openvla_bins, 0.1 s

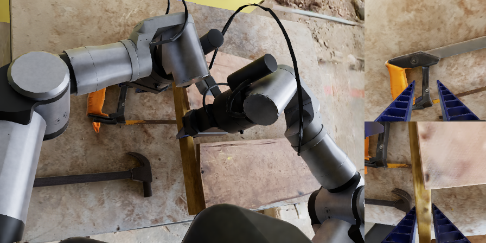R 3 34 898, -61 24 76, 78 1 62, 27. L -129 -84 910, -46 12 88, 87 25 42, 42. Camera 860, 49 -25 -84

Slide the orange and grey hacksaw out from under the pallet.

128 128 128 128 128 128 0 126 129 132 128 128 128 101
